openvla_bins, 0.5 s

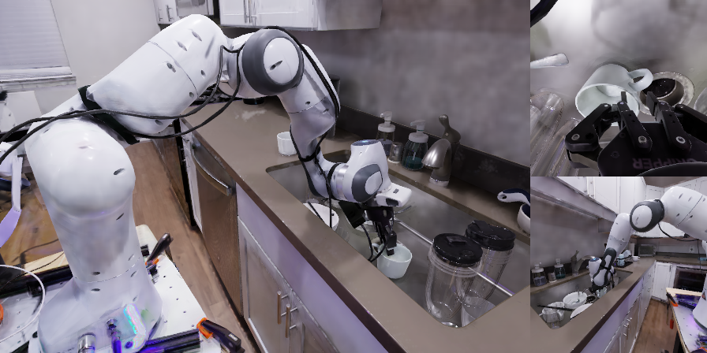R 367 214 915, 30 89 35, -3 -35 93, 37. Camera 471, -2 -89 -46

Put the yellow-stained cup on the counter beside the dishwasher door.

128 127 128 128 129 128 0
